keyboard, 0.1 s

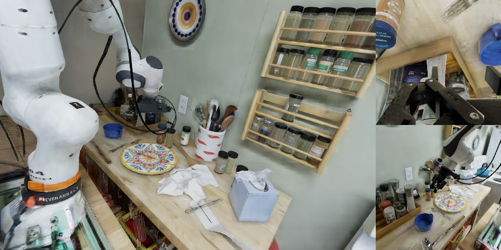R -183 351 913, -20 84 51, -92 3 -39, 66. Camera 521, 7 37 93, 98 -18 0

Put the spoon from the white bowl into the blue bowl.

> a13 f1 w6 k2 e1 l1 x1
